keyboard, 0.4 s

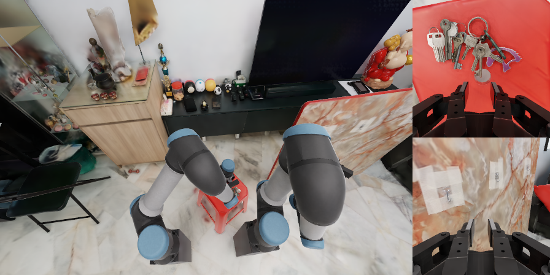R 612 711 405, 62 21 75, 77 -1 -64, 20. L 106 1107 443, 0 100 1, -90 1 -43, 32. Camera 1173, -2 79 62, 100 3 0

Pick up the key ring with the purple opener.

R> x1 L> x1
